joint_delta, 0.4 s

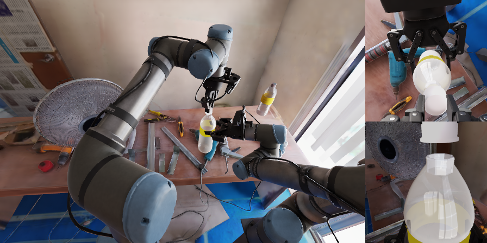R joints -65 -84 -144 26 124 -12, 411 -96 323, 48 83 -29, 87 -50 0, 68. L joints -121 -101 -63 -106 91 95, 415 -87 446, 0 0 -100, -81 59 0, 29. Camera -129 59 929, 70 -4 -71, -7 -100 -1

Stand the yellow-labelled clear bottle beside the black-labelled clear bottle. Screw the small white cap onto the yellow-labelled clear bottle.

R500500500500500500460 L496501486512500496471
